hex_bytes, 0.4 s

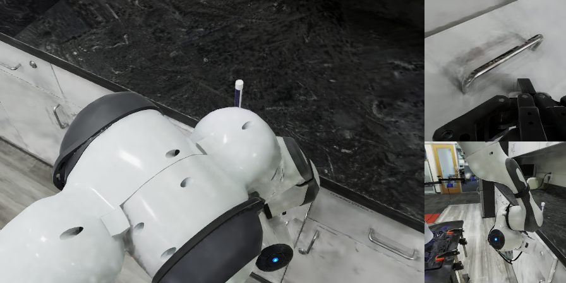R 59 902 573, -14 51 85, -75 -61 25, 0. Camera 814, 0 81 59, 100 0 0

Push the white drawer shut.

7B87F58478067F7809FFF
